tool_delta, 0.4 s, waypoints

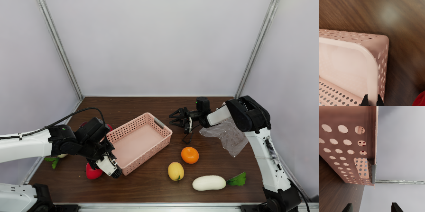R 64 568 590, -99 5 -16, -5 -100 -1, 44. L -193 565 354, 34 89 30, -67 46 -58, 10. Camera 651, 0 63 78, 100 0 0

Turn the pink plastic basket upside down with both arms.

R527505551500500500499 L500500500500500500493
